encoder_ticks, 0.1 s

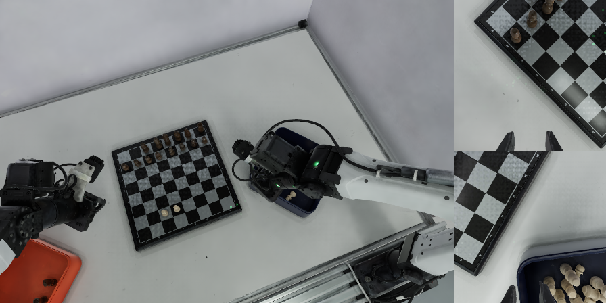R joints 40 96 61 -30 3 9, 303 -162 89, 36 23 -91, 50 -86 -2, 20. L joints -21 105 76 -40 11 21, 381 220 104, 27 -31 -91, -71 -70 3, 26. Camera 127 -12 771, 36 -14 -92, -36 -93 0
2497,3140,2748,1702,2085,2149,20,1807,3241,2918,1597,2176,2283,26

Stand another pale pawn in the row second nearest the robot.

2424,3070,2685,1737,2014,2005,20,1773,3303,3008,1595,2123,2202,26
